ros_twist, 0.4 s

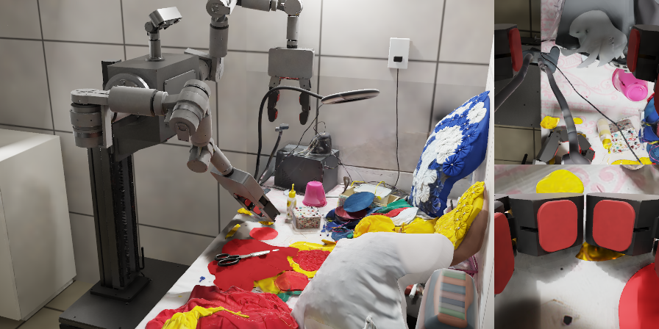R 377 89 6, 30 55 -78, 88 -47 1, 1. L 354 436 289, -1 -3 -100, 100 3 -1, 106. Camera 939 -1679 890, -32 88 -34, 94 34 0

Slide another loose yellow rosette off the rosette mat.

right_twist: {linear: {x: -0.047, y: 0.003, z: 0.000}, angular: {x: 0.01, y: -0.01, z: 0.17}}
right_gripper: {position: 0.000}
left_twist: {linear: {x: 0.000, y: 0.000, z: 0.000}, angular: {x: 0.00, y: 0.00, z: 0.00}}
left_gripper: {position: 0.106}
